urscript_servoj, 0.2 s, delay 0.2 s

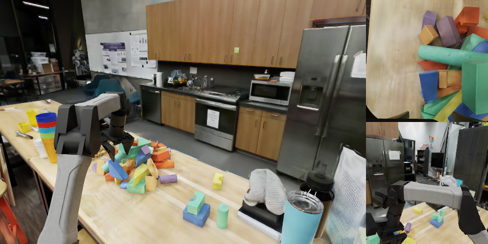R joints 22 126 125 -77 -17 -57, 411 184 148, 8 35 -93, 99 -15 3, 68. Camera -136 -382 556, 85 42 -33, 45 -89 1
servoj([0.3909, 2.1936, 2.1807, -1.3412, -0.2913, -1.0018])
rq_move(21)

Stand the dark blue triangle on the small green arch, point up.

servoj([0.4315, 2.2640, 2.3006, -1.3964, -0.3208, -1.0631])
rq_move(20)
